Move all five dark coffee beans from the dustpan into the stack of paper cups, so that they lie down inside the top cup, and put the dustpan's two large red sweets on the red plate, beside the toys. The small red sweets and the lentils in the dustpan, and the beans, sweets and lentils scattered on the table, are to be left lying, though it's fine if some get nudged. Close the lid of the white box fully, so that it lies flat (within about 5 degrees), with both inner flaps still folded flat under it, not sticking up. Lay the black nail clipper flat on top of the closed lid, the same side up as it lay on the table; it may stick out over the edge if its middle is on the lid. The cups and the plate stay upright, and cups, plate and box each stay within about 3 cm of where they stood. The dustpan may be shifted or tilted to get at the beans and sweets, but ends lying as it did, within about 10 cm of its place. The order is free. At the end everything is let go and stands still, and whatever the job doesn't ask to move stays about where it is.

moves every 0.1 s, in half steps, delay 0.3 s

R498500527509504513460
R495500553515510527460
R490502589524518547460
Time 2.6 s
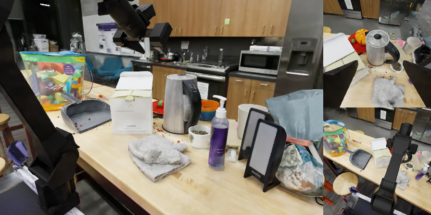C519 R497514420546565560580499441086

R484506610528522560477
R479512621526524566500
R474518622524526568500
R466526621517526568500
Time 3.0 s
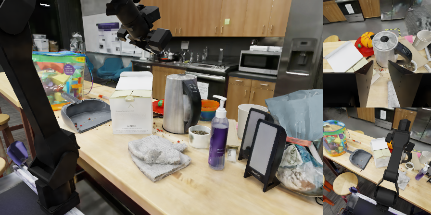C519 R496515432537568564572523435027

R463534618513524569500
R460536605510524564500
R459536594508524559500
R467530569503518545500
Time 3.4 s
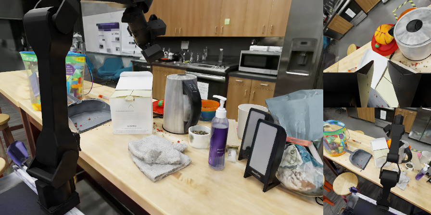C519 R491521456517571569539559430026

R474522551501512532500
R489506524502504515500
R496502507
hold
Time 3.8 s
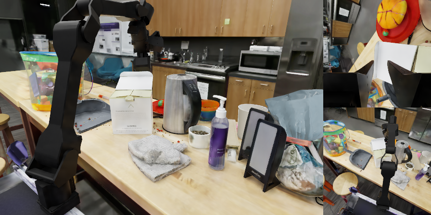C519 R483529474501572570503570428026

hold
hold
hold
hold
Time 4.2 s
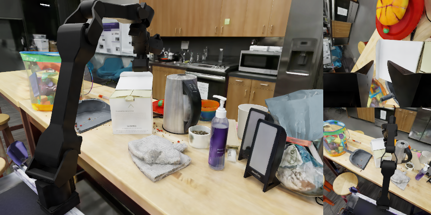C519 R482530475499571570500570429026

R490516520499504496500
R479534542500506494500
R473554557500506494500
R472560558499506496500
R483550549
R497542537
R503522520502502501474
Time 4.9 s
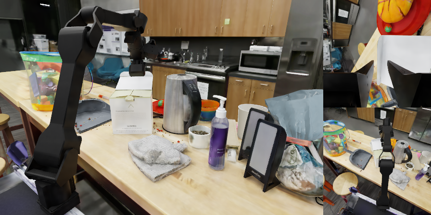C519 R478538485505571570501570429026

R502506507502502501474
R500500500500500500488
hold
hold
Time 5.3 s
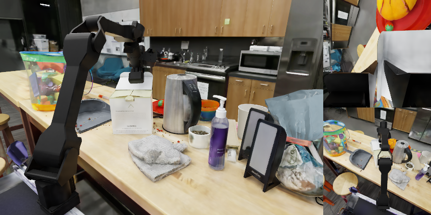C519 R477544489506571570500570429006

hold
R503478490513500500499
R500458479525500501499
R503450463537500501499
R500446456544500500499
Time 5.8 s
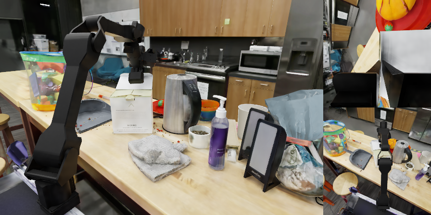C519 R477544489506571570500571429001

R500458450546500501499
R501464448544500500499
R499472448544500500499
R500478446542500500499
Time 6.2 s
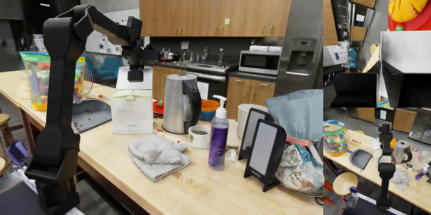C519 R477532481506547588500588453001

R500486444540500499499
R500488444538500499499
R498492451532500499499
R496492459525498499499
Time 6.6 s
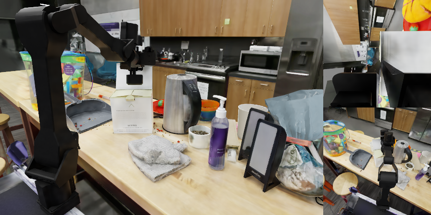C519 R477528472506522597499598478001

R497496476513498500519
R500498492504500501519
R500496500500500500515
hold
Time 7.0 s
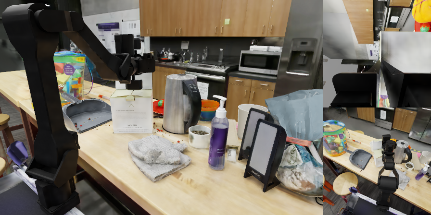C519 R477526463506502600500600498002

hold
hold
hold
R499502475
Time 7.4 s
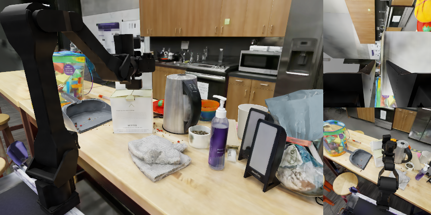C519 R477525462506500600500600500020

R498502451
R496506444
R496504451
R496504472
R498502491
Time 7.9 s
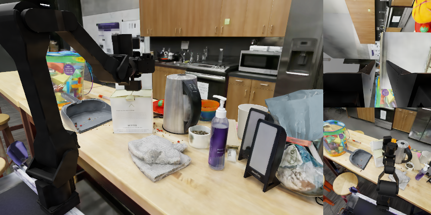C519 R477525456506500600500600500020

hold
hold
hold
hold
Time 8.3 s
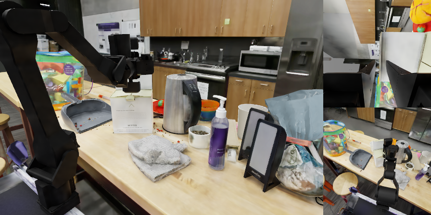C519 R477525452506500600500600500020

R504496514488500484480
R508492529478502468480
R506482537462498445495
R504478537451492433500
R494470519447482426500
R487470502447476426500
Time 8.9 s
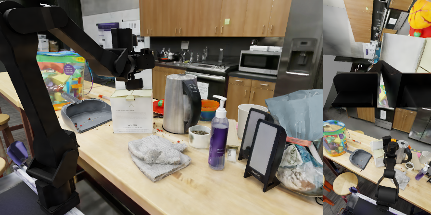C519 R477523456507513599519597486000

R486476511451470427500
R488484528455464428500
R492502548458456429500
R493510558460452430500
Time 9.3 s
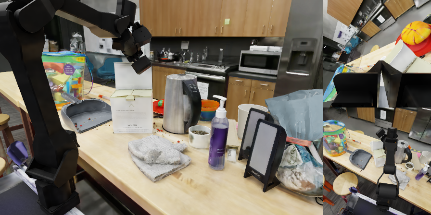C519 R475518459506542590562569463000

R491520552464452439500
R488526540466454446500
R492554506467472469500
R497576480469486486500
